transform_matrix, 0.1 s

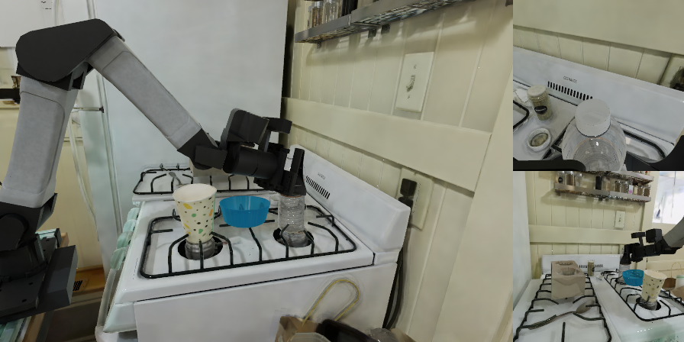R 526 -49 130, 94 20 -29, 22 -97 6, 73. Camera 175 -539 367, 44 84 -31, 89 -45 4
matrix: 0.268 0.224 0.937 0.526 0.125 -0.973 0.197 -0.049 0.955 0.064 -0.289 0.130; gripper: 0.073

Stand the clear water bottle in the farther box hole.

matrix: 0.256 0.226 0.940 0.528 0.122 -0.972 0.201 -0.049 0.959 0.064 -0.277 0.133
